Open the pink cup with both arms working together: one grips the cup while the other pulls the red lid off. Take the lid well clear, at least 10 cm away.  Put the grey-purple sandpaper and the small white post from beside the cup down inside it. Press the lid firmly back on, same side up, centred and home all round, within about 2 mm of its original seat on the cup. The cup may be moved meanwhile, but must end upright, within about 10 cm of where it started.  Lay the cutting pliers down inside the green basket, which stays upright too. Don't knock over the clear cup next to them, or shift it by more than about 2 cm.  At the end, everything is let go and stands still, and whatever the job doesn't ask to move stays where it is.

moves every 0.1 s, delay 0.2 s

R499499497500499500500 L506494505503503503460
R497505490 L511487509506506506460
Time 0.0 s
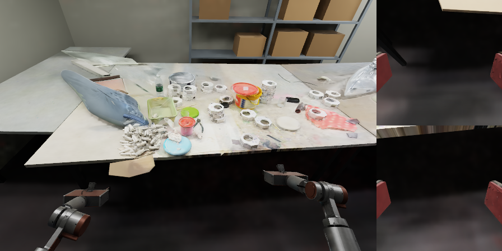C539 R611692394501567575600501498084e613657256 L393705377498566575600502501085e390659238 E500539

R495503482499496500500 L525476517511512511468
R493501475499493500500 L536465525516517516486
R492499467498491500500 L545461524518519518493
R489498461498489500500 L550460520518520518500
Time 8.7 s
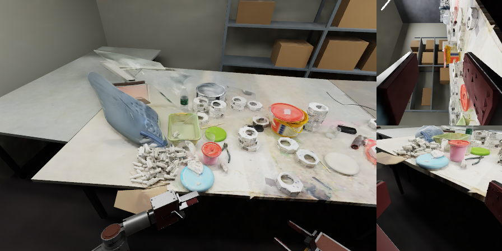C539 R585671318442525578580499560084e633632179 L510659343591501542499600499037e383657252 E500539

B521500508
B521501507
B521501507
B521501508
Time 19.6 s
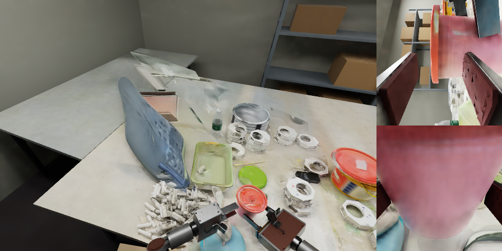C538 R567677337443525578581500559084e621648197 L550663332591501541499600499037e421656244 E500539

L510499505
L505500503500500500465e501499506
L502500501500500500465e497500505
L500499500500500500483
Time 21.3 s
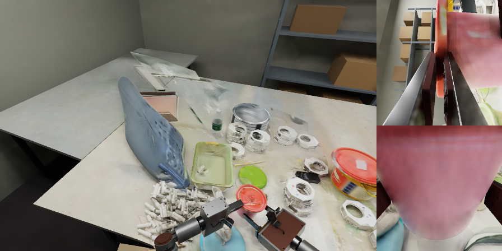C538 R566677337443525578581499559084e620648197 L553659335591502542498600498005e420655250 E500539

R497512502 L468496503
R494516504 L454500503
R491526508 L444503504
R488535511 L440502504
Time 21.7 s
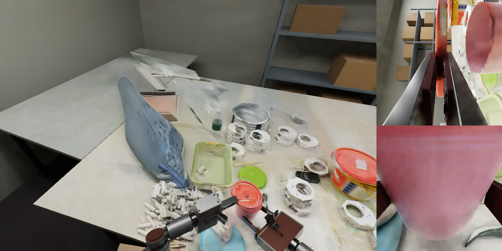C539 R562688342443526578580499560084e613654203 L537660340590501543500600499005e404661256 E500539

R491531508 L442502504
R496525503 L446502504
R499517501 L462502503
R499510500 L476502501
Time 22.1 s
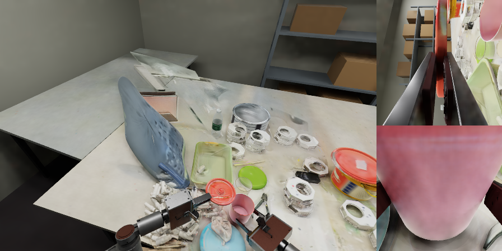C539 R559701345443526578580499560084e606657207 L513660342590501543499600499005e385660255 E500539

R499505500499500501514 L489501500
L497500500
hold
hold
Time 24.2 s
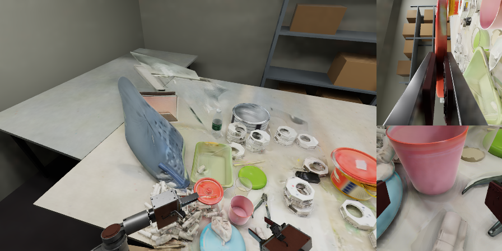C539 R570697330456554572587506548068e616651197 L507661343590501543499600499005e378659254 E500539

R513496489474511488500
R507499495474511489500
R503502500475511489500
R498505506477510490500
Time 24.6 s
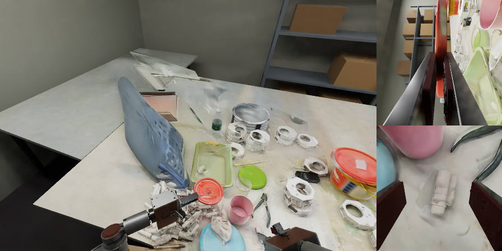C539 R577696324480585549595506529055e597657210 L507661343590501543499600499005e378659254 E500539

R495507509478509490500
R495504508484507493500
R496501506490504496500
R498502502495502498500
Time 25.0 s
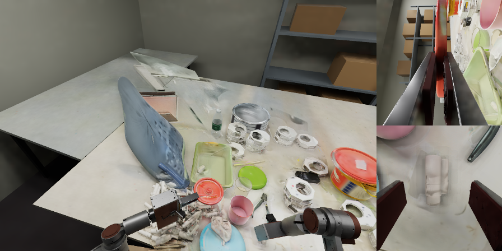C539 R575698327496597523599500515055e586661235 L507661343590501543499600499005e378659254 E500539

hold
hold
hold
hold
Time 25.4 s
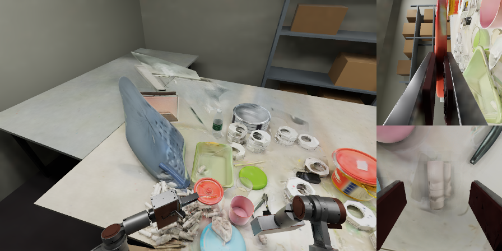C539 R575699327499598518599499513055e584661240 L507661343590501543499600499005e378659254 E500539

R501506499500499501500
R501513498
R501520497500499500500
R501524497500498500500
R500520499
R500515500
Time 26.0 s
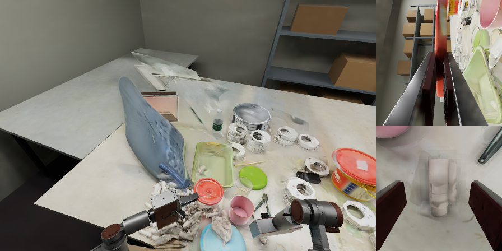C539 R575706327497598519599500515055e584661238 L507661343590501543499600499005e378659254 E500539

R500510501
R500507500
R500504500500500500460
R500501500500500500460
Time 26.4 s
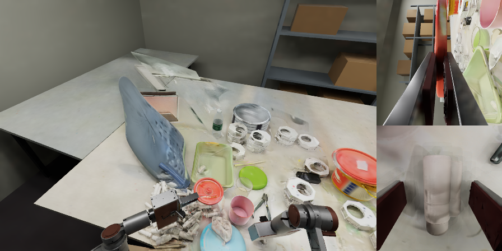C539 R575711327497598518599500515055e585661236 L507661343590501543499600499005e378659254 E500539

R500500500500500500463
R500500500500500500471
R500500500500500500471
R500500500500500500471
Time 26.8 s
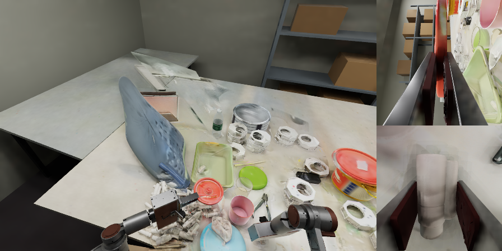C539 R575711327497598518599500515029e585661236 L507661343590501543499600499005e378659254 E500539

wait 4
R500491499
R501482498
R502463498
R503447497
R500445502500501500490
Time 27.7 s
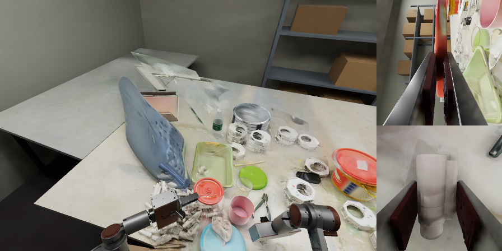C539 R575704325497598517599500516029e585661239 L507661343590501543499600499005e378659254 E500539

R497449506
R482467523499500500490
R470485538
R463494544
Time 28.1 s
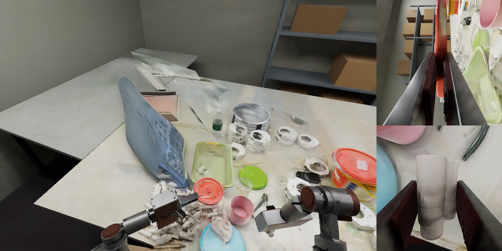C539 R573684329498599517599500514029e582659253 L507661343590501543499600499005e378659254 E500539

R461497546499500500490e484485543
R471498534e492488534
R483498523
R492499510
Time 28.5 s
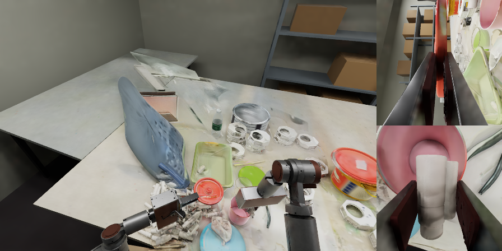C539 R559682346498599515599500515029e575655268 L507661343590501543499600499005e378659254 E500539

R497499503
hold
hold
R499510501
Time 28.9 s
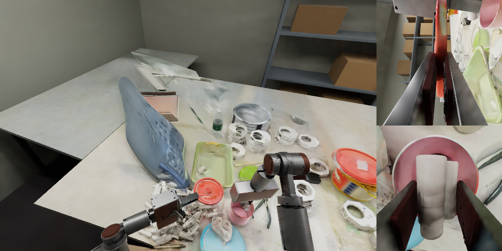C539 R557683348498599514599500515029e574653271 L507661343590501543499600499005e378659254 E500539

R498520502
R498530502
R499536501
R499536499e512506490
R499534498e513506492
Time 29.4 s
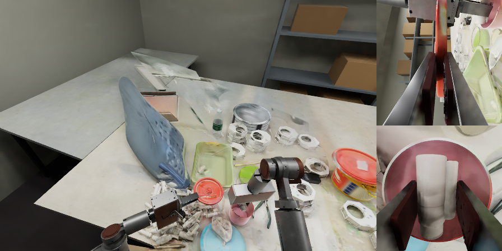C539 R555693350497599516599500515029e575655268 L507661343590501543499600499005e378659254 E500539

R501526499
R501519499
R500510500499500500514
R500503500499500500509
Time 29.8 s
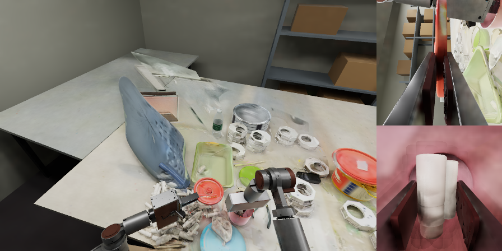C539 R555704349497599516599500515029e578656264 L507661343590501543499600499005e378659254 E500539

R500500500500500500505
hold
hold
hold
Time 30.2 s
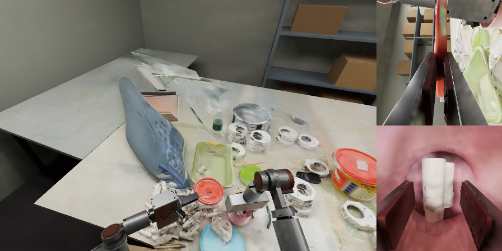C539 R555705349497599515599500515039e578656264 L507661343590501543499600499005e378659254 E500539

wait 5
R500492500
R500484500
R500470501
R500459501
R503455500
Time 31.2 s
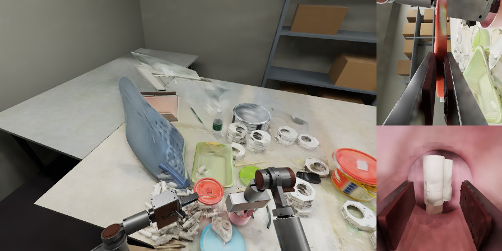C539 R556699348498599514599500515039e578656266 L507661343590501543499600499005e378659254 E500539

R504456497500498500500
R517476487499493499529e520501507
R530494478499489499529e533508493
R543506468498486498513
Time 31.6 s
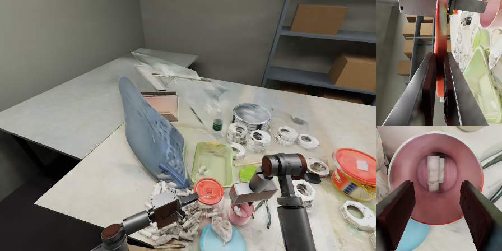C539 R557682347497599515598500520055e581655270 L507661343590501543499600499005e378659254 E500539

R549511462497483498500
R552513460497483498500
R552512461498483498500
R551512461498482498500
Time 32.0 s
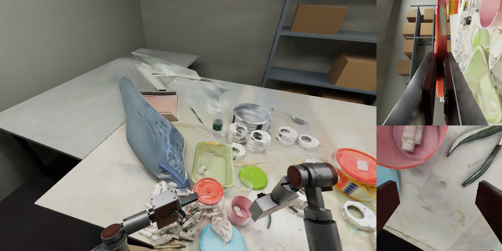C539 R577686332496599510590499543067e598658262 L507661343590501543499600499005e378659254 E500539

R551512461497483498500
R552512460497483498500
R552511460498483498500
R551513460498483498500
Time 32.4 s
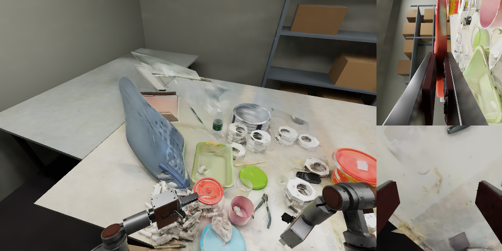C539 R598691316497600505575499566067e619658245 L507661343590501543499600499005e378659254 E500539

R550516461497482498500e554477452
R545523465497483498500e547475454
R541528469498485498500
R527523478498490498500
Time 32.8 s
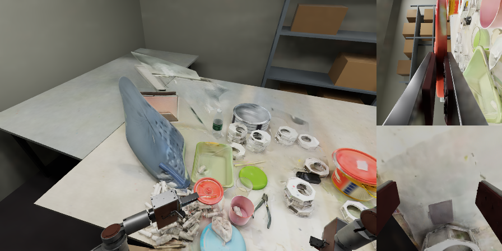C539 R618698301499600502555498584067e638651227 L507661343590501543499600499005e378659254 E500539

R515516485498494499500
R507507495
R502502498
hold
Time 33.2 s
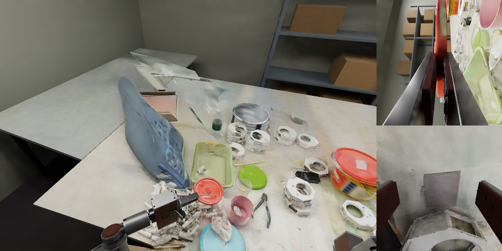C539 R626705293500600500546500589067e646646217 L507661343590501543499600499005e378659254 E500539

hold
R505509500501499500500
R509517501
R507518499
R503516500500499500500
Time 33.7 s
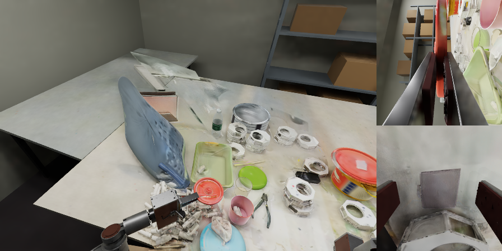C539 R627708295500600501545499589067e646645216 L507661343590501543499600499005e378659254 E500539

R501509500
R500502500
hold
hold
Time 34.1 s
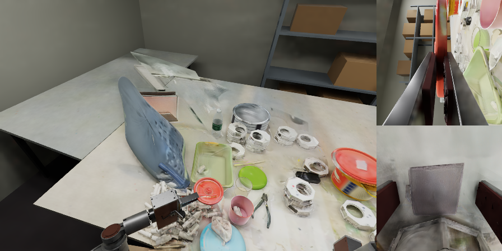C539 R629712295500600501544499590067e646645215 L507661343590501543499600499005e378659254 E500539

R500501499
R500502499
R500502500
R500502500
R500502500
R500500500
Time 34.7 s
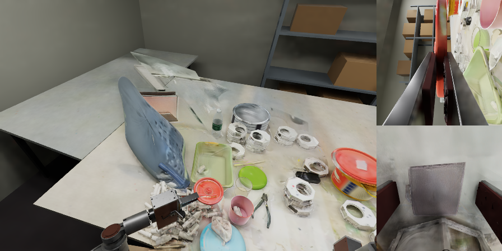C539 R629712294500600501544499590067e646645214 L507661343590501543499600499005e378659254 E500539

hold
R500500500
R500499500
hold
R500499500500500500460
R500500499500500500460
R500500500500500500460
R500500500500500500460
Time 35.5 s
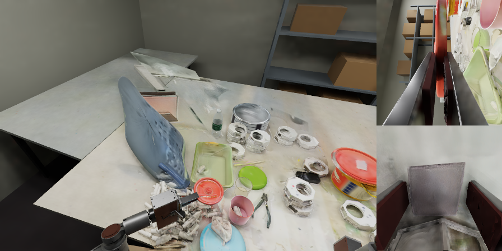C539 R629712294500600501544499590042e646645214 L507661343590501543499600499005e378659254 E500539

R500499500500500500460
R500500500500500500460
hold
hold
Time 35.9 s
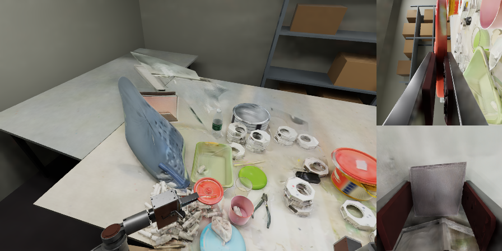C539 R629712294500600501544499590042e646645215 L507661343590501543499600499005e378659254 E500539

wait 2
R500490500
R500481500
R495466504
R490455509
R472463523501500502490
R456476535502500503490
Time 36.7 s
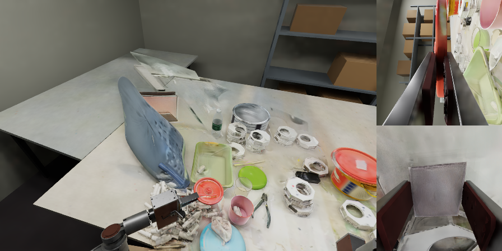C539 R626700295500600500544500590042e645646221 L507661343590501543499600499005e378659254 E500539

R447482541502500503490
R446483543
R446483543502499503490
R445483543502499503490e465506557
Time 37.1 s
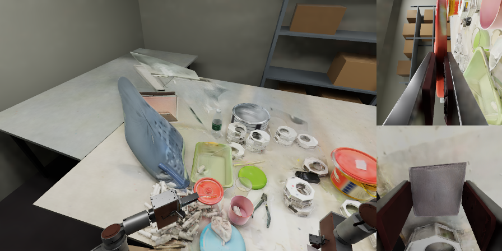C539 R607691310497600502545499589042e636652242 L507661343590501543499600499005e378659254 E500539

R445484541501500503490e464502555
R445484542502500503490
R445487542502500503490
R444490542502499503490
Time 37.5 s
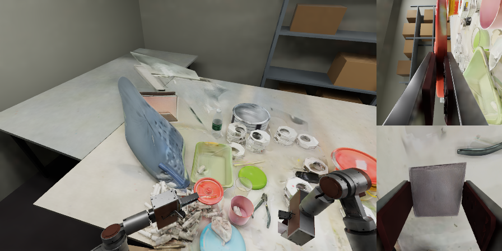C539 R584684328492600505545499589042e620654264 L507661343590501543499600499005e378659254 E500539

R446494541502499503490
R447497539
R462499528501500502490
R475499518
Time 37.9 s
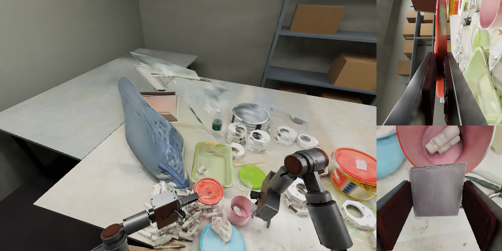C539 R562682344489599506545500589042e605652279 L507661343590501543499600499005e378659254 E500539

R489500508
R497499502
hold
hold
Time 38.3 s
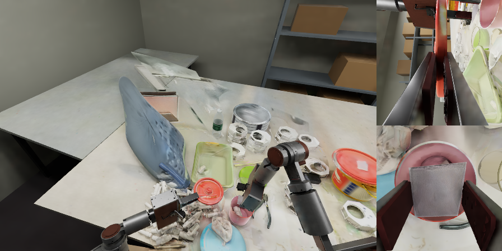C539 R556682349488599506545500589042e599650284 L507661343590501543499600499005e378659254 E500539

R500509498
R501517497
R501527497
R501533499
R501533499
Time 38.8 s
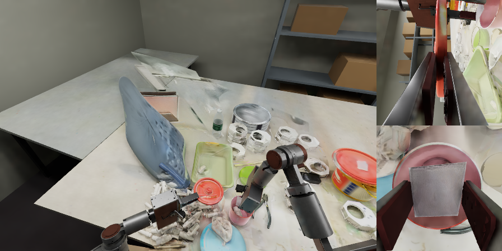C539 R555688349487599507545499590042e599652281 L507661343590501543499600499005e378659254 E500539

R500531499
R500524499
R500517499
R500509500500500500514
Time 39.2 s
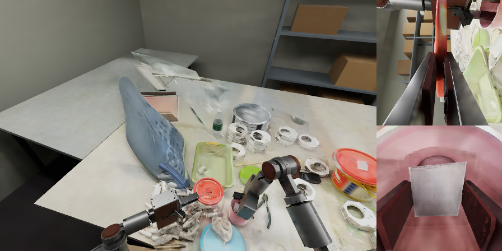C539 R555700348487599507545500589042e600654276 L507661343590501543499600499005e378659254 E500539

R501503500500500500509
R501500500500500500505
hold
hold
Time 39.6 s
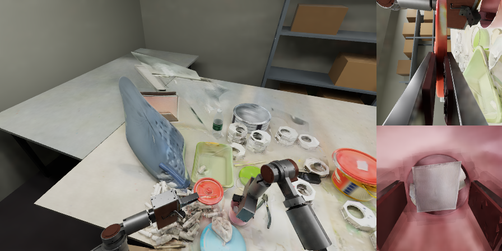C539 R555702349487599507545499589052e600654275 L507661343590501543499600499005e378659254 E500539

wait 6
R500492500
R500484500
R500470500
R500459500
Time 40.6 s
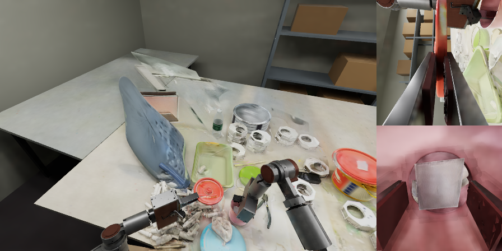C539 R556700348488599506544500590051e600654276 L507661343590501543499600499005e378659254 E500539

R501459499502501502500
R503465496504503504500
R509481488508509510533
R513495482512513515533
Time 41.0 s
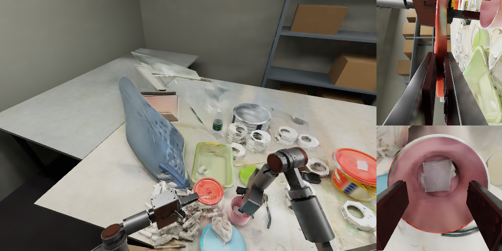C539 R556683347485598510546498589051e602654275 L507661343590501543499600499005e378659254 E500539

R518505476514516517516
R519507474516518519500
R519511473516517520500
R517513474516515520500
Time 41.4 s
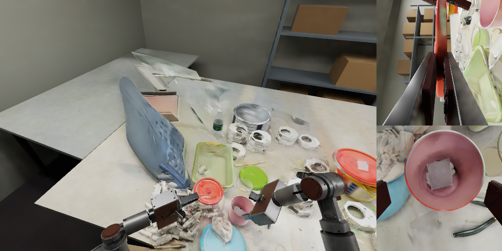C539 R562682340466587536566495575083e607658247 L507661343590501543499600499005e378659254 E500539

R515519478518512520500
R513523481520510521500
R509528485520506520500
R506519492511503512500
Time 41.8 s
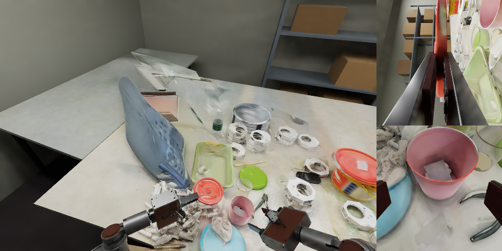C539 R567688332451559564578497562083e612655207 L507661343590501543499600499005e378659254 E500539

R502516496508501511500
R501513500511500508500
R500518503509503510500
R494516508511501511500
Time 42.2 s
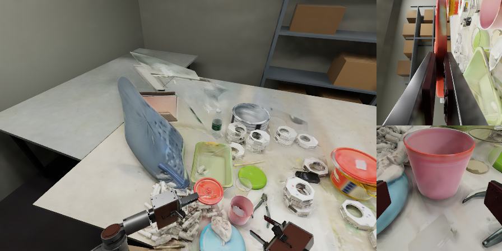C539 R570697330444538574579498561083e612651195 L507661343590501543499600499005e378659254 E500539

R490510512506501508500
R489502516502501503500
R493500510
R498500503
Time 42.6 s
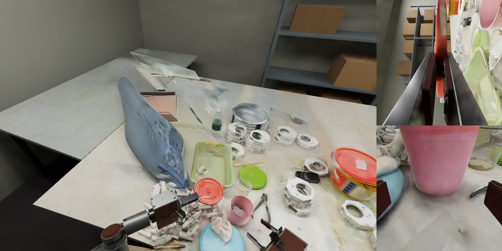C539 R567700334442525578580499560083e604653198 L507661343590501543499600499005e378659254 E500539

hold
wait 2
R495503505
R490505510499500500500
R485506516
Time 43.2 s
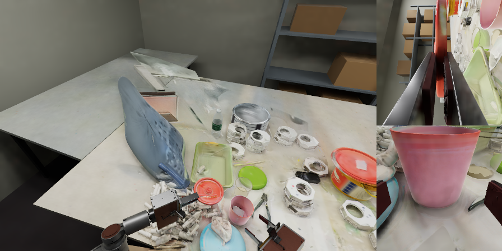C539 R566701335442525578580499560083e602655201 L507661343590501543499600499005e378659254 E500539

R482507521
R485504518
R490501513
R493500510
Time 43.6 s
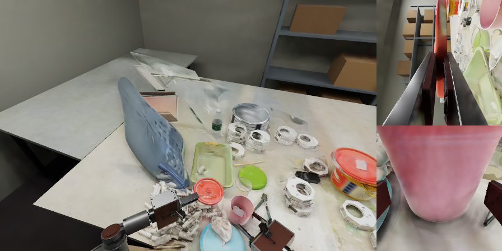C539 R559703343442525578580499560083e599657206 L507661343590501543499600499005e378659254 E500539

R493500509
R496500505499500500460
R499500502499500500460
R500500500500500500460
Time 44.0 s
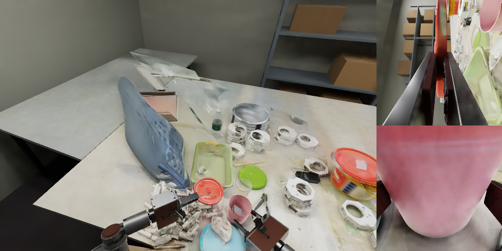C539 R557703346443526578580500560083e597658209 L507661343590501543499600499005e378659254 E500539

R500500500500500500460
R500500500500500500460
hold
hold
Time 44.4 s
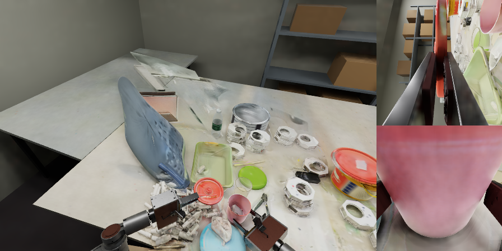C539 R557703346442526578580500560083e598658209 L507661343590501543499600499005e379660254 E500539

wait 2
R500489500 L508499500
R500479500 L516497499
R509462493 L533494498
R518449486501500500490 L547492499
R517460486 L557490498
R512475489 L560491498
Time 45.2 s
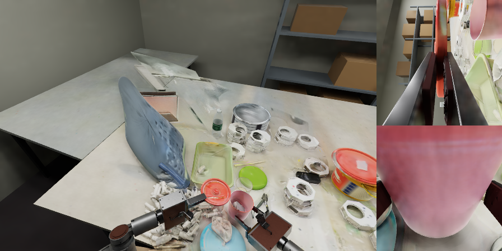C539 R559688344442525577580501560083e603656205 L520659341590501543499600499005e388660257 E500539

R506488495 L558496496
R502497499 L553503494
L538505494e544499484
L523504495e530498486
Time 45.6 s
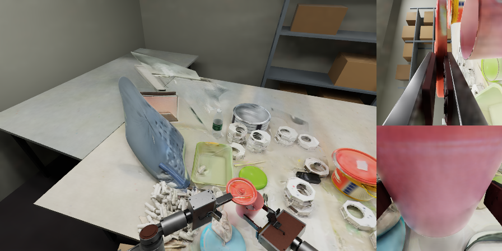C539 R562682341442525578580500560083e608654200 L543659341590501543499600500005e406660259 E500539

L510502498
L503500499
hold
hold
